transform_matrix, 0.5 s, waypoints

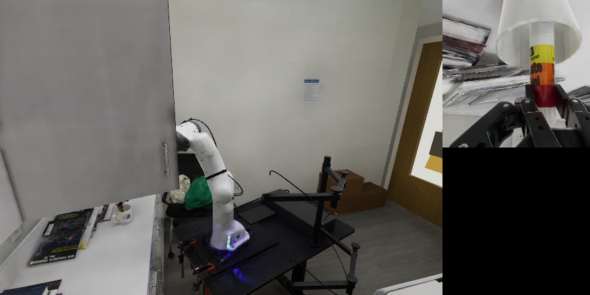R 446 -471 138, 71 16 -69, -21 98 1, 29. Camera 563 863 857, -51 -81 -29, -84 54 0
matrix: -0.675 -0.210 0.707 0.446 -0.134 0.978 0.162 -0.471 -0.725 0.015 -0.688 0.138; gripper: 0.029

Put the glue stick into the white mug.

matrix: -0.686 -0.200 0.700 0.444 -0.141 0.980 0.142 -0.478 -0.714 -0.001 -0.700 0.112; gripper: 0.000
